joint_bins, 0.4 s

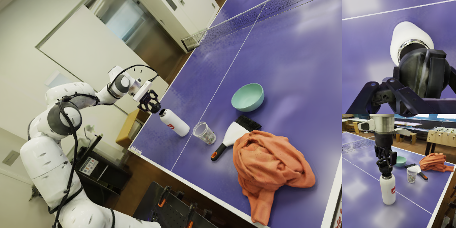R joints 12 30 21 -95 -9 123 -46, 584 341 280, 0 4 -100, -98 18 1, 68. Camera 249 -692 718, 30 84 -45, 50 -54 -68

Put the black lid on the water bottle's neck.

127 128 130 129 128 127 127 81
